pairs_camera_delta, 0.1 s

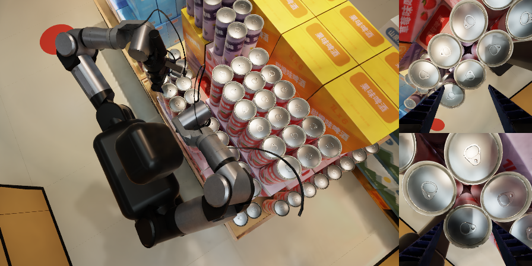R -19 4 975, 3 11 99, 99 13 -5, 90. L -153 -225 986, 18 32 93, -28 92 -27, 90. Camera 1145, 0 -28 -96

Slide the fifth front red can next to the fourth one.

R: position x=-1 y=+2 z=-3 rotation rx=-0.9 ry=-0.2 rz=+0.0 grip=+1 | L: position x=-3 y=-8 z=-4 rotation rx=-0.3 ry=+0.3 rz=-0.1 grip=+1
